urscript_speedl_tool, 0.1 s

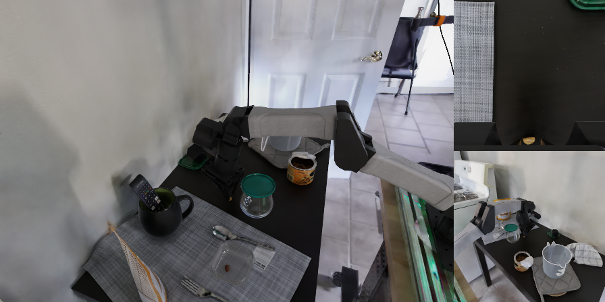R -7 537 552, -23 96 17, 55 -2 84, 25. Camera 558, -2 57 82, 100 3 0

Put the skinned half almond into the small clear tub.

speedl(in_tool([-0.002, -0.002, 0.015, 0.00, 0.00, 0.00]), a=5)
rq_move(167)
